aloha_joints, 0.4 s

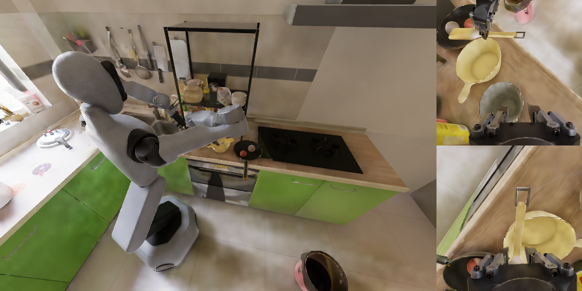R joints -127 -46 83 123 -22 -23 -76, 456 -230 110, 44 -27 -86, 51 86 -1, 28. L joints 128 45 -86 -114 -50 19 27, 426 -9 135, 15 -56 -82, -91 24 -33, 32. Camera -219 -652 861, 61 38 -69, 52 -85 0
[2.236, 0.782, -1.496, -1.991, -0.868, 0.331, 0.474, 0.36, -2.217, -0.796, 1.452, 2.148, -0.378, -0.406, -1.335, 0.31]

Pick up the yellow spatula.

[2.236, 0.782, -1.496, -1.991, -0.868, 0.331, 0.474, 0.35, -2.211, -0.910, 1.408, 2.055, -0.287, -0.462, -1.276, 0.00]
